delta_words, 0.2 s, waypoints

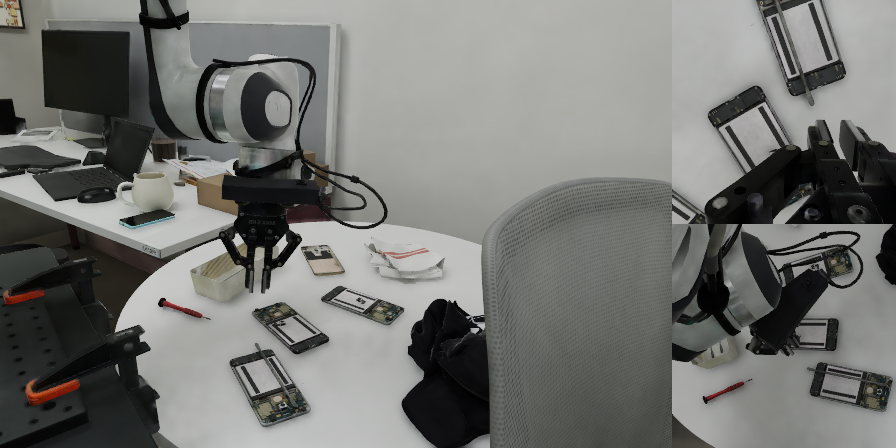R -109 354 660, -5 97 -22, -99 -8 -14, 15. Camera 465, 2 35 94, 100 -4 0

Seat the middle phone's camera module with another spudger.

R left 11 down 2 away 40 tipaway 2 cw 7 tipright 2 open 1
